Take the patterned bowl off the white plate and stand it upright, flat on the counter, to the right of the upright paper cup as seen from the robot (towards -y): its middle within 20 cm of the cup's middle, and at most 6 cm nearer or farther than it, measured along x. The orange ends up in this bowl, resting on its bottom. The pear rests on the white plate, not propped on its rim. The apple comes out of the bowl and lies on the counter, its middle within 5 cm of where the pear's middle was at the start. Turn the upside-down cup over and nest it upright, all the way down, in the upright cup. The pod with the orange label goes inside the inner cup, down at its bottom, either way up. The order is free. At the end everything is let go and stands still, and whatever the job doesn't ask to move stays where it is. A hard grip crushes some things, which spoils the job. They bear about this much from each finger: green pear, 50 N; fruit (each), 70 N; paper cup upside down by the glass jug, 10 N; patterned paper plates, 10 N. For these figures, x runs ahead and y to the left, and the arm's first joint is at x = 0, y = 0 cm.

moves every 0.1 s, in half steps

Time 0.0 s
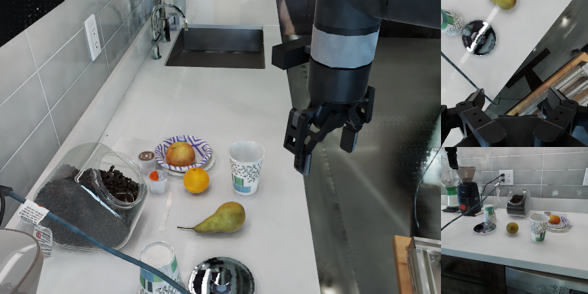C536 R537590365503600499583498556085

R488498514500498502500
R455496558501492504500
R411494618505484509500
R375500675508476511500
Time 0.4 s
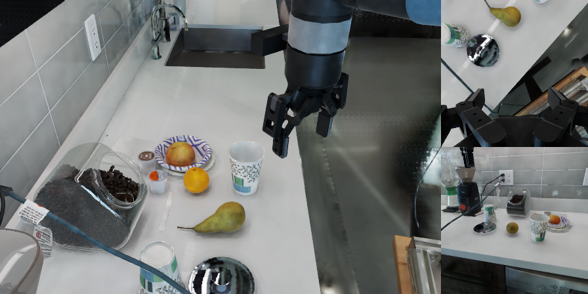C536 R530589374500600500580500559085

R363510713510472514500
R370526733512472514500
R392536726512474512500
R419540692513478508500
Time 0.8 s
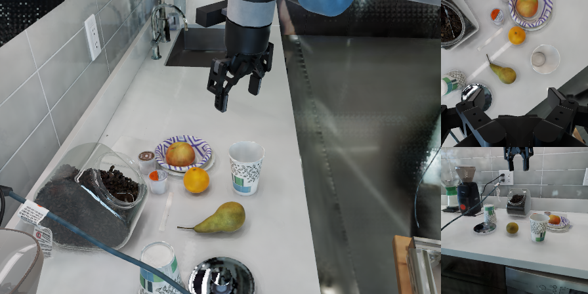C536 R505593418490599508568501574085

R452532628507484505500
R479518557504492503500
R496508515
hold
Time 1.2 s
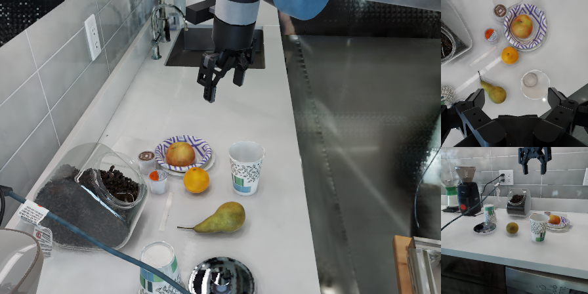C536 R501596430488599510564500577085

hold
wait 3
R497508504498498498500
R485520520499488496500
R465540541499474494500
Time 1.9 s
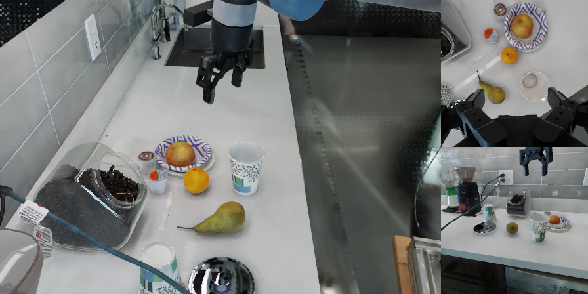C536 R499598432489599509560499580085

R446560560499460492500
R434582575500450490500
R424600583500444488500
R422618585498438488500
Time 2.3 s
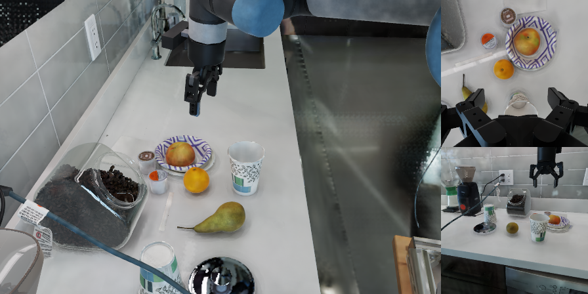C536 R489611443492599506538497593085

R423628581496438487500
R430634574496438489500
R437632565495444491500
R448618550497450493500
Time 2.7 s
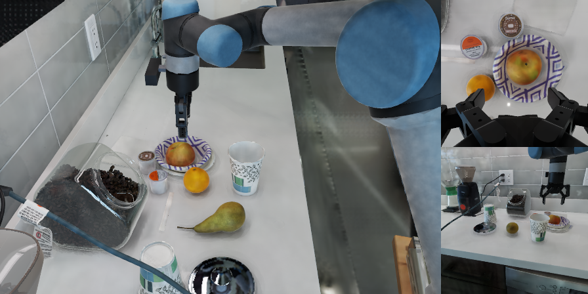C536 R476637459498600501497499600085

R460596536497462493500
R475562520499476496500
R488528510498490498500
R496506501
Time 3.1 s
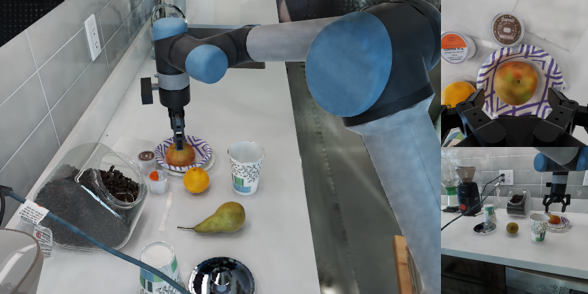C536 R472647462500600500483500598085

hold
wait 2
R500512500
R502524500
R502534500
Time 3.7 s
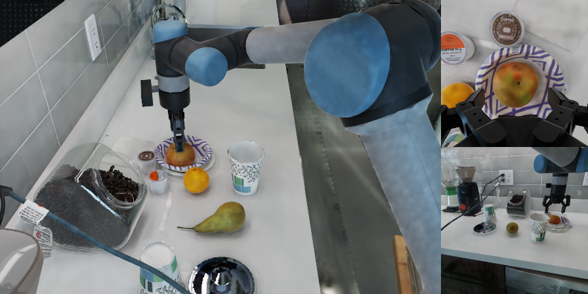C536 R471650462500600500483500598085

R504532501
R504532501
R504534499
R502528498
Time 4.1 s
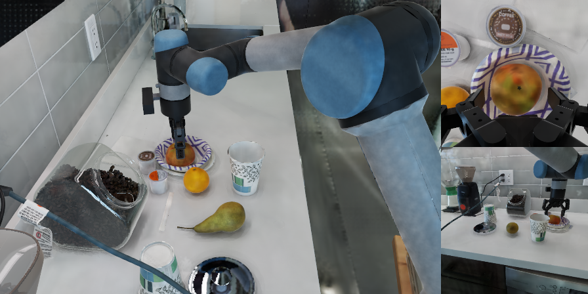C536 R472654462500600500482500598085

R502522498
R502520500
R502518500
R502514500
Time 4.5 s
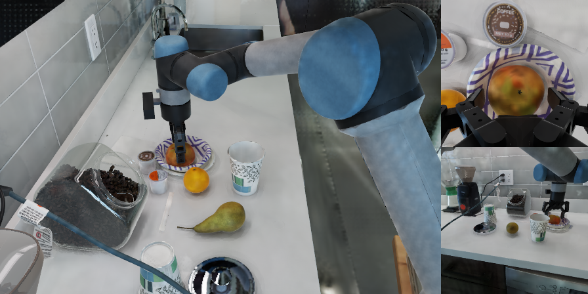C536 R471657463500600500482500598085

R502508498
R502506498
R502504498
R502504500
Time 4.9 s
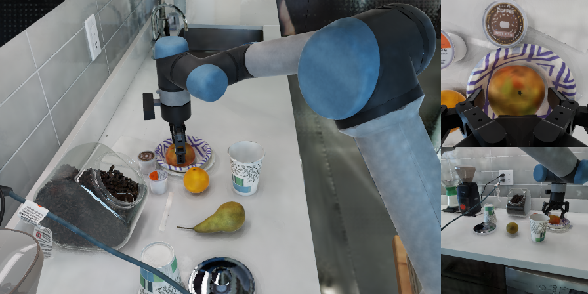C536 R472658462500600500482500598085

R502504500500500500460
R502502500500500500460
R502500500500500500460
R502498498500500500460
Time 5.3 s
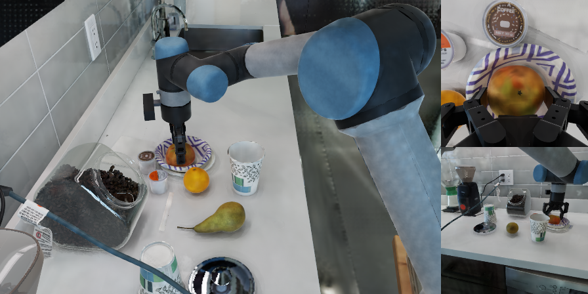C536 R472658462500600500482500598073

R502498500500500500460
R502498500500500500460
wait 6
R500472500
R500446502
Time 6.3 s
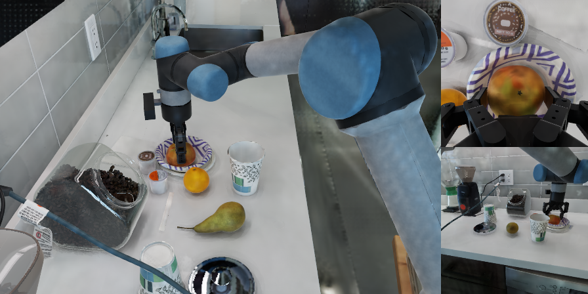C536 R472656462500600500482501598073

R483424534500496500490
R466422563502492500490
R452424588502488500490
R452432590502488500490
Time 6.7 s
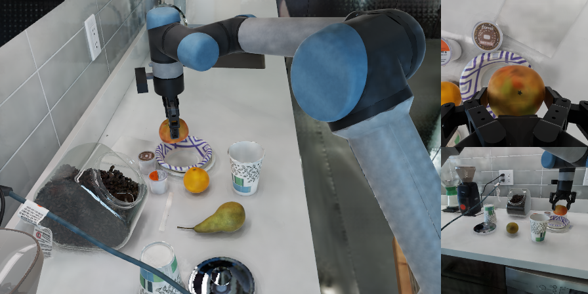C536 R466643473501600500478500597073

R466460560500492500490
R484484526
hold
hold
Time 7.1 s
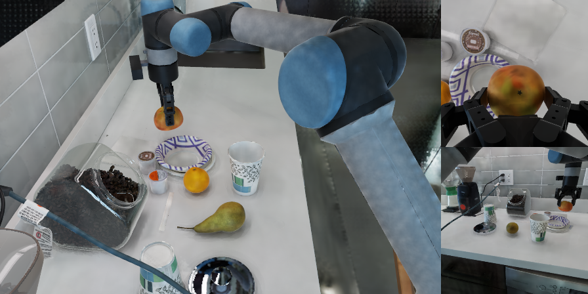C536 R464639478501600500475500597073

hold
R500520528500502502490
R506566588500508502490
R518608641500514500490
R524606631500514500490
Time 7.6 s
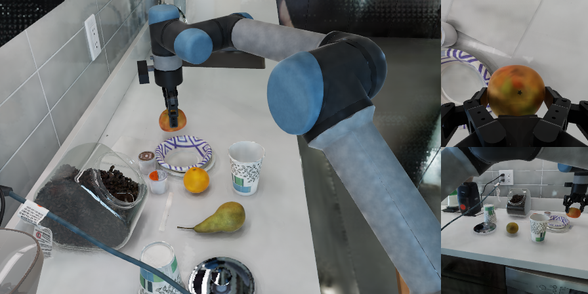C536 R465651494500600500480500598073

R515558569500508500490
R505518519
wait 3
R500510500
R500518500
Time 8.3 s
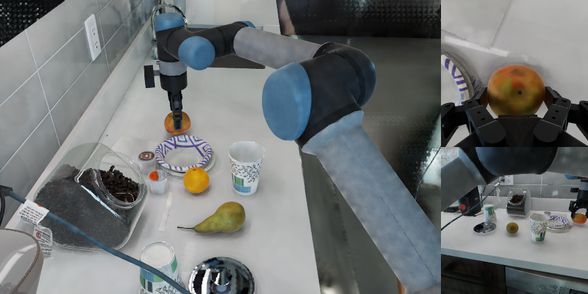C536 R467656500500600500482500598073

R500520500
R500516500
R500510500
R500506498
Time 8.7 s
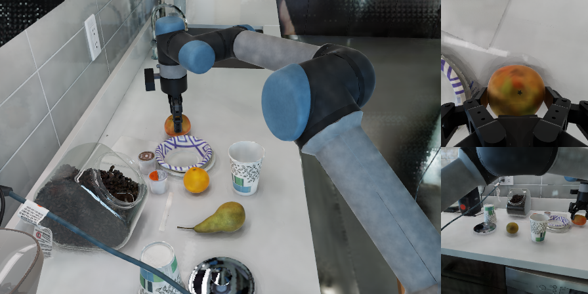C536 R467658500500600500482500598073

R500504498500500500514
R500504498500500500512
R500500500500500500512
R500498500500500500509
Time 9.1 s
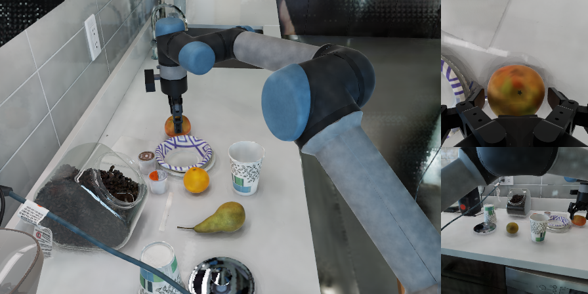C536 R467659500500600500482500598085

hold
hold
hold
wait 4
R500474500
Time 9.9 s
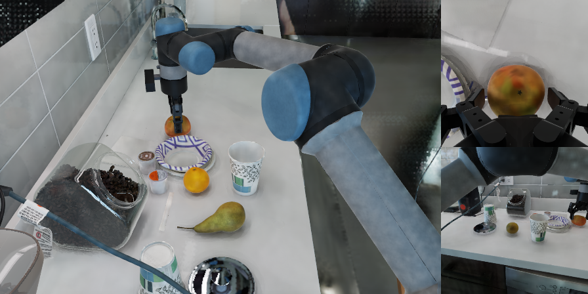C536 R467659500500600500482500598085

R500450500
R509416495500508500500
R518402491500514500500
R531390485502528500460
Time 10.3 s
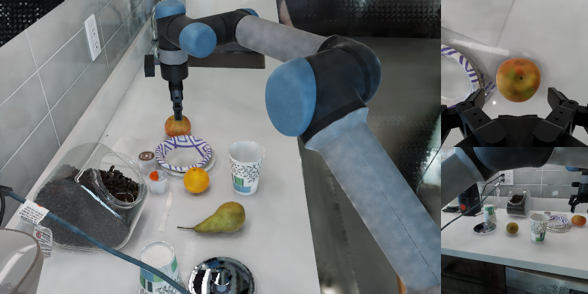C536 R469646498500600499488501599085

R537390482502534500460
R542390478502540500460
R544390477500538500460
R529430484500524500462
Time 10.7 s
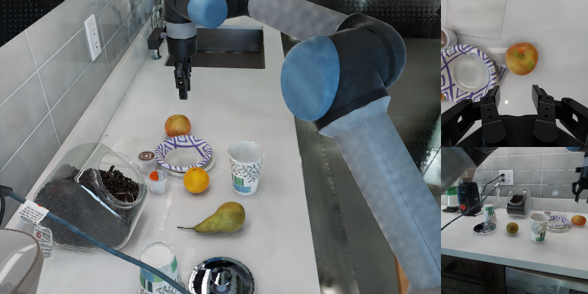C536 R475627494500600500511500599040

R515466494500510500472
R502496500500500500482
hold
hold
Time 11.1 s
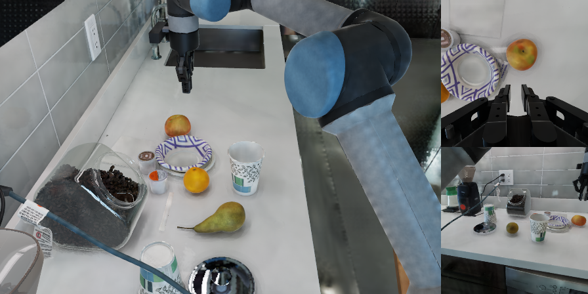C536 R476625494500600500513500599017

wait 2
R504508501498502502500
R513532494487510506500
R525564486474518514500
R536588475458530522500
R545602469449538528500
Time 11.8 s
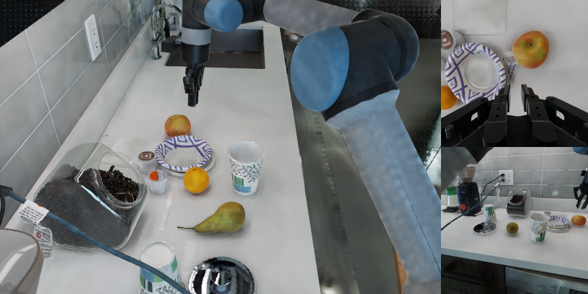C536 R481637491490598482524520595017

R551602461442548531500
R553594458440552535500
R551578457438556535500
R548560463440556535500
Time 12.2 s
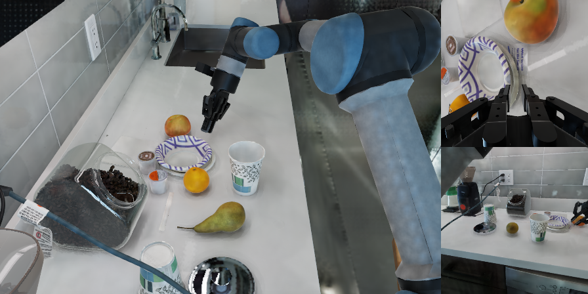C536 R490654483460580456543559568017

R543544470446554532500
R538528480455548529500
R530516489464538523500
R519506495477524515500
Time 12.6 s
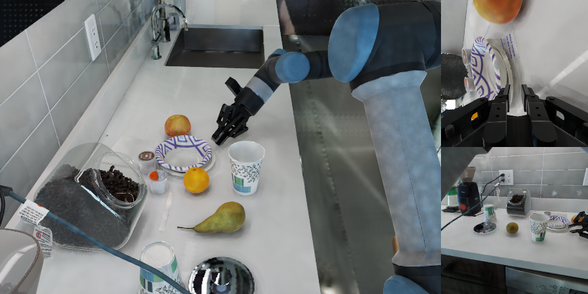C536 R497659480435558451546581536017

R509502497491512505500
hold
hold
hold
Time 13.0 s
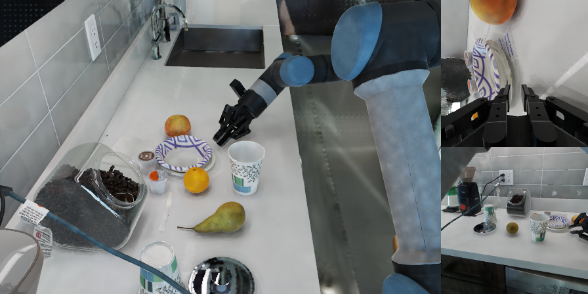C536 R498659480432556453546583532017

hold
R500500500
R500502500
R500504500
R500506500
R500506500
R500508500
R500508500
R500510498
R500510498
R500512498
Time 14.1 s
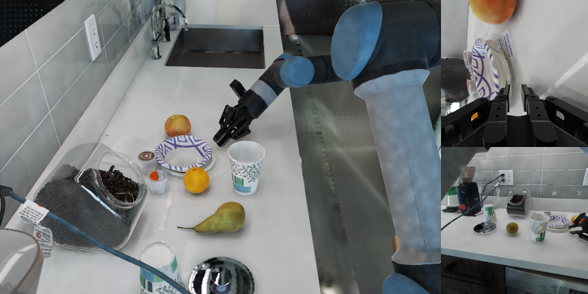C536 R498660480432556453546583533017

R500512500
R500512500
R500512500
R500512500
